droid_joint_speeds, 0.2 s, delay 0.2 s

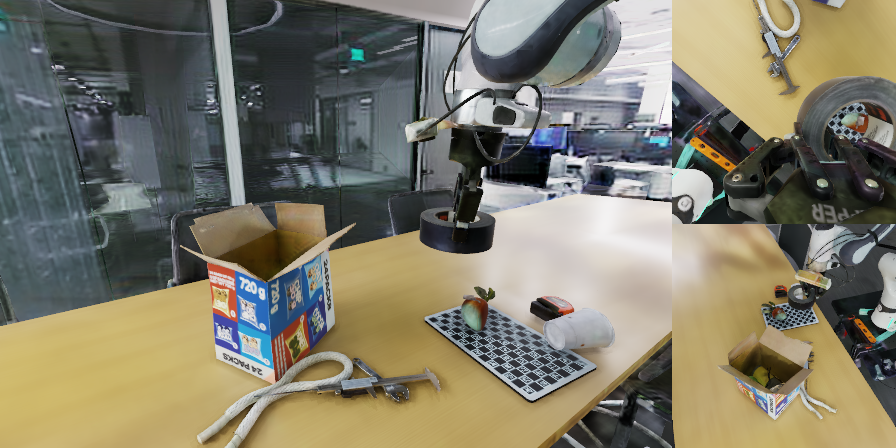R joints 25 -20 -20 -137 -6 122 138, 463 36 310, 8 7 -99, 77 -63 2, 28. Camera 55 429 489, 88 -37 -29, -40 -92 -2

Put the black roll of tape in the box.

[0.09, 0.65, 0.11, 0.87, 0.21, -0.19, 0.11, 1.00]
